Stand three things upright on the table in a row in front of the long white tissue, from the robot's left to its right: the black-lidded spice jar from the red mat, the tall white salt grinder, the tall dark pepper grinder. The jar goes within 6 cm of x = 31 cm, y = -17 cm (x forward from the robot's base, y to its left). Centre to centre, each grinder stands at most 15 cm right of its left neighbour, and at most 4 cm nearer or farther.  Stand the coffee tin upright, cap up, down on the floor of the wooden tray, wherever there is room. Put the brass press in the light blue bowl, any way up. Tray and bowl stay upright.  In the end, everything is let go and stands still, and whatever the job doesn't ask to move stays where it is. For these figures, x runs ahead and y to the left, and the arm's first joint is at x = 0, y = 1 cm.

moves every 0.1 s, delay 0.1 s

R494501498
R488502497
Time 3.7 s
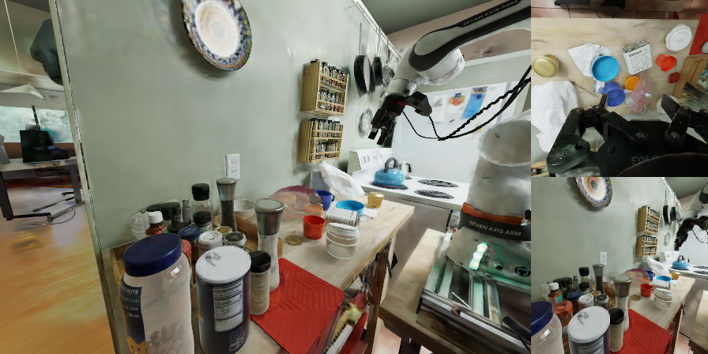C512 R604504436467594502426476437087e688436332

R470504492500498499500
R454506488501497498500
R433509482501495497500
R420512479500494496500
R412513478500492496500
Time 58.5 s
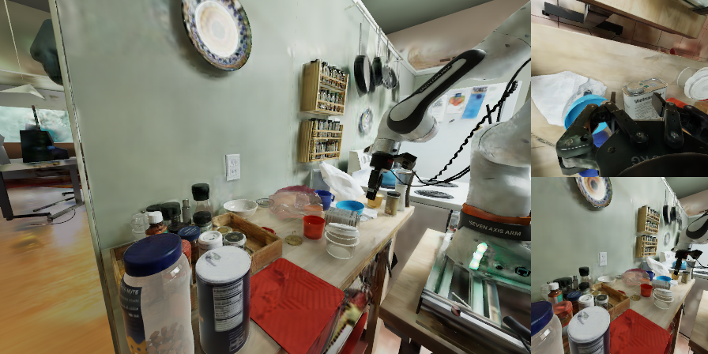C512 R601556423474595482441469425061e680422364

R484509489499491504500
R491505495499495503500
R496501500499498503500
R496499501
R496499501
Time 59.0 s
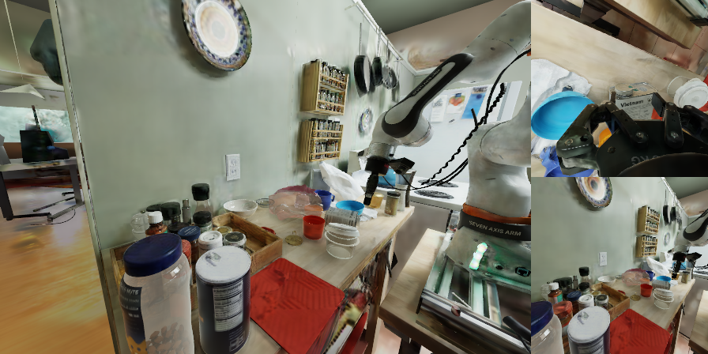C512 R594559417473594477454467417061e677421372

R496499500
R497500500
hold
hold
hold
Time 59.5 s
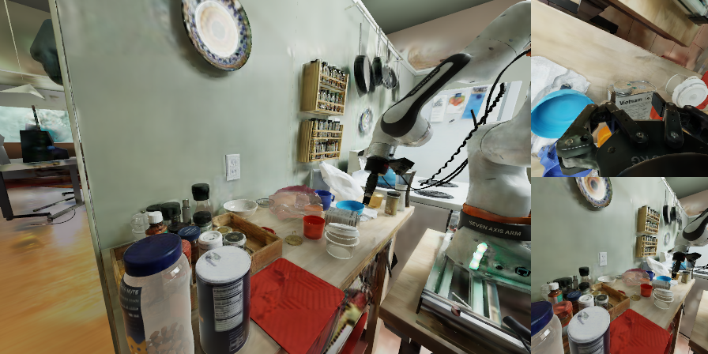C512 R593559418471593477455465418061e677421372

hold
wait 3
R500502500
R500505500
R501513499500501500500
R502520499
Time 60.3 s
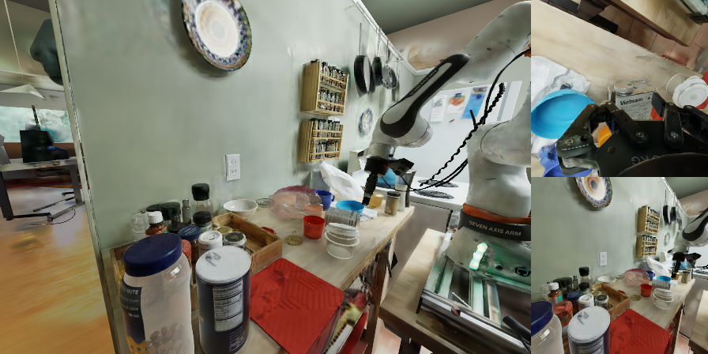C512 R593559418471593477455465418061e676421374

R502526497
R503529496500501498500
R502528495
R501525496
R499521496
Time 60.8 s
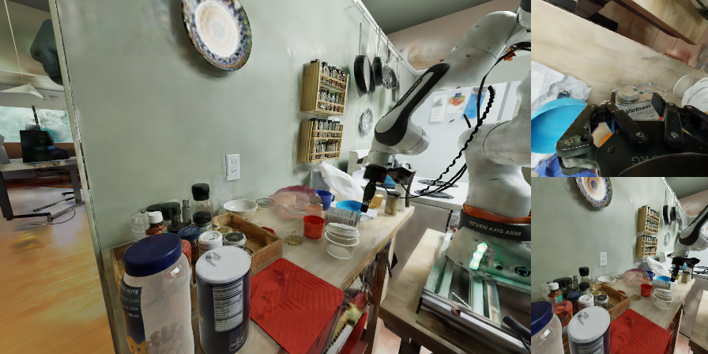C512 R593567417470592477453465419061e668419381

R498518497
R496515498
R496513499
R496511500
R496509500e476499503
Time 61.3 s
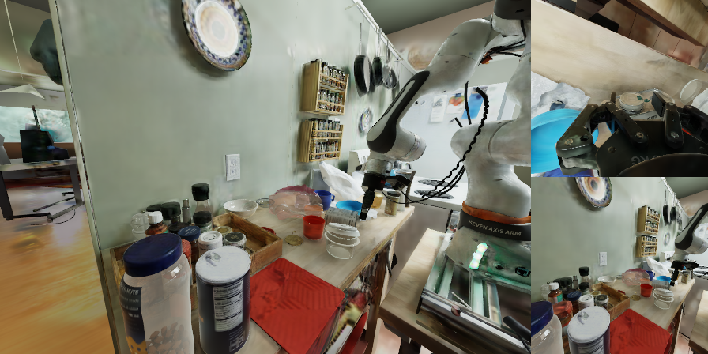C512 R592574416471593477453465419061e659419387

R497506500e480499500
R498504500
R499503500
hold
R499500498
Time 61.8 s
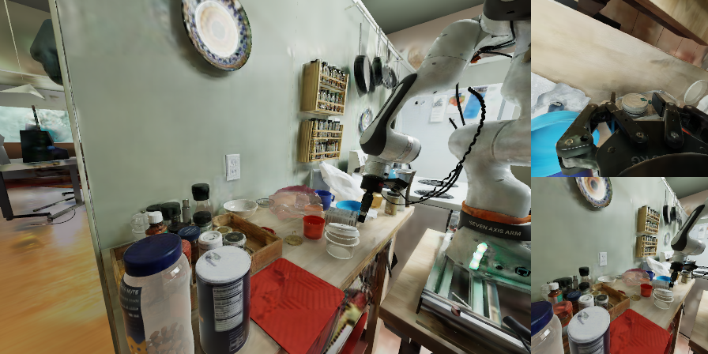C512 R591576416471593478453466418061e653419388

R499499498
R499499498
R499499498
R499499498
R499499498
R499499498
R499499498
R499499498
R499499497
R499499498
R499499498
hold
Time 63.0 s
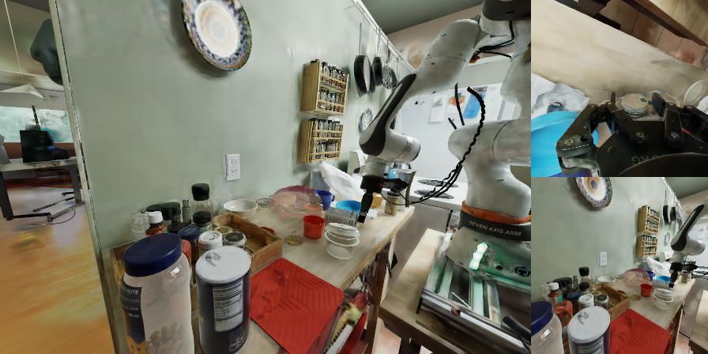C512 R591576416472593477453466418061e652419388

hold
hold
hold
hold
R501500500500500500460
R501500500500500500460
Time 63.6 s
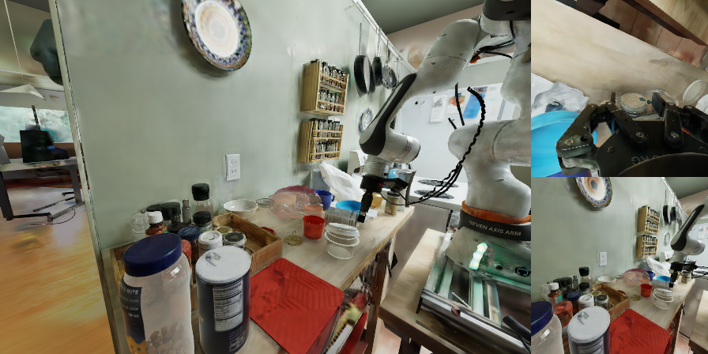C512 R590576416471593477453465419060e653419388

R501500500500500500460
R501500500500500500460
R501500500500500500460
R501500500501500500460
R501500500501500500460
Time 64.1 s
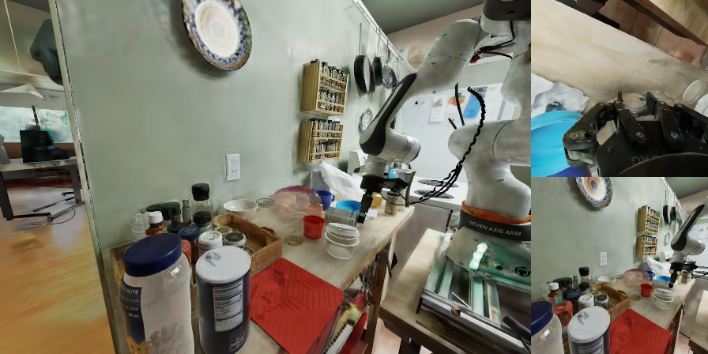C512 R590576416471593477453465419042e653419388

hold
hold
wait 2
R500499501
R500497501
R500490501
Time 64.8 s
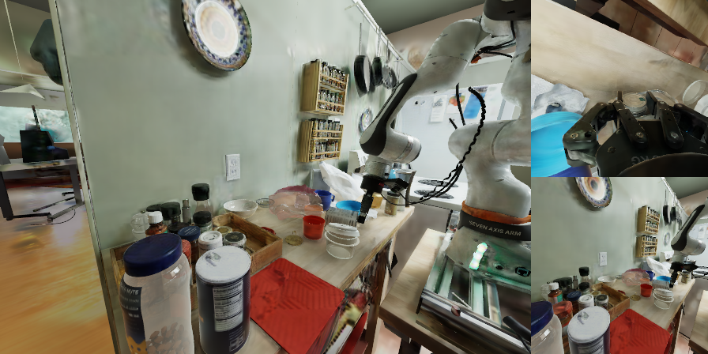C512 R591576416471593477453465419042e654419388

R500484502
R496470502497504500490
R491457499493507501490
R487441497487511500490
R484429496483515500490
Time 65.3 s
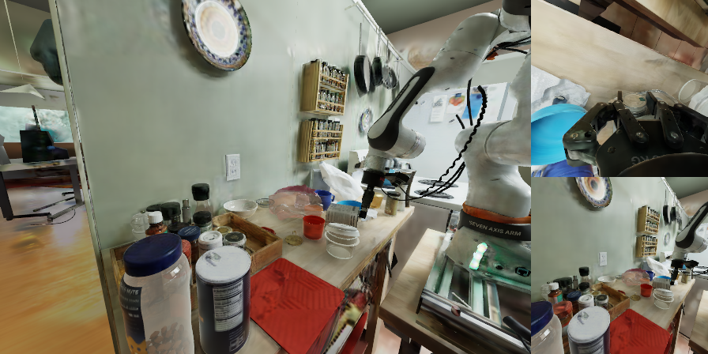C512 R592569416473593476452465419042e662419382

R477422495478519499490
R472420493475521498490
R465429489473521496490
R459438486472521495490
R451452483471522494490
